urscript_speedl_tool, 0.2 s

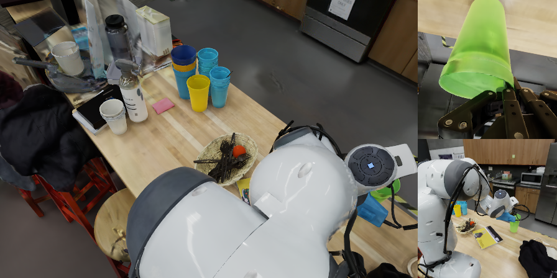R 419 670 428, 44 77 46, -77 6 64, 5. Camera 821, 0 78 63, 100 0 0

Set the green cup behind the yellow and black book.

speedl(in_tool([0.020, 0.002, 0.021, 0.00, 0.00, 0.00]), a=5)
rq_move(255)
